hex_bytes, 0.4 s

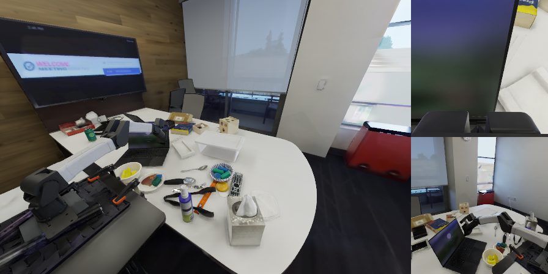R -340 537 920, 0 70 71, 100 -1 0, 0. Camera 593, -1 46 89, 100 3 0

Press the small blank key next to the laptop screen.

7FF7F77FD81480B7F8FFF
